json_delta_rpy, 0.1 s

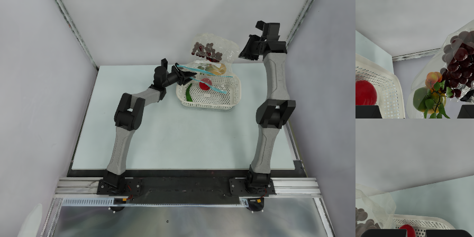R 569 -281 264, 75 29 -59, -1 -89 -45, 0. L 538 -58 166, 53 -85 -1, -16 -11 98, 29. Camera -177 1 955, 50 3 -87, 0 -100 -3

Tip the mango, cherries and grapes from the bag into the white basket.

{"right": {"position": {"x": 3.9, "y": -3.1, "z": 1.4}, "rotation": {"roll": -0.7, "pitch": -1.0, "yaw": 0.2}}, "left": {"position": {"x": 5.4, "y": -3.9, "z": -0.1}, "rotation": {"roll": -0.3, "pitch": -1.8, "yaw": 0.2}, "grip": 0.00}}
